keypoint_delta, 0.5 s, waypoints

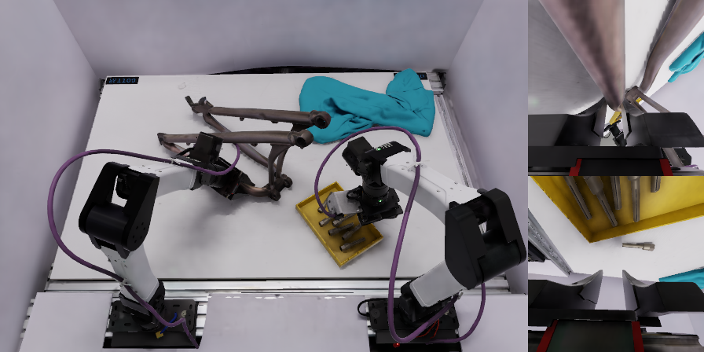R 293 871 417, 19 98 1, -23 3 97, 41. L -67 924 511, 44 83 34, 51 -54 66, 28. Camera 953, -2 86 51, 100 2 0

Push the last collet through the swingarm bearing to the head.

R513511576467497465484508476 L498498504485515483514485520
